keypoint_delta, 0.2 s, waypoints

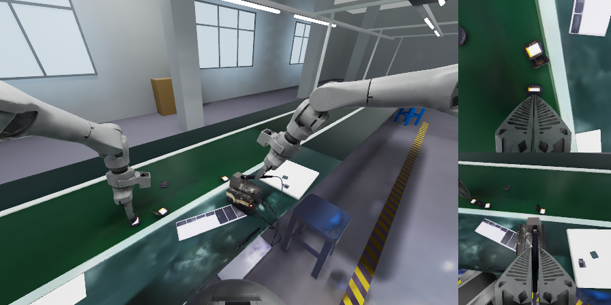R 128 452 576, -32 90 29, 67 0 74, 14. L -421 596 487, -10 99 -5, 46 0 -89, 0. Base. Camera 634, 0 50 87, 100 0 0

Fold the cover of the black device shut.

R500500500504500504496500496 L502502501500500500500500500 B500500500
